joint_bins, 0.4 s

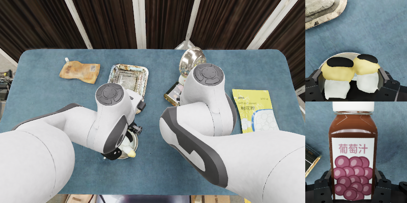R joints -3 2 18 -143 -1 145 61, 455 -134 146, 0 0 -100, -100 2 0, 45. L joints -22 6 1 -148 -3 154 -34, 416 90 93, 0 -3 -100, -48 -88 2, 62. Camera 228 -14 854, 37 1 -93, 5 -100 1

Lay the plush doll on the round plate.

128 128 128 128 128 128 128 17 128 128 128 128 128 128 128 70
